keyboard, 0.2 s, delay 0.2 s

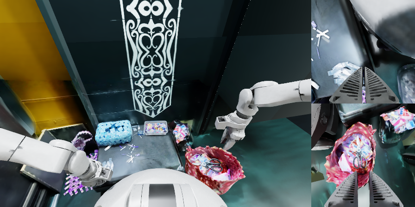R 394 631 413, 0 100 0, 13 0 99, 33. L -275 744 275, 3 98 19, -14 19 -97, 4. Base. Camera 971, 0 62 78, 100 0 0

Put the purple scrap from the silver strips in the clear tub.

R> z3 L> a1 r12 s1 x2
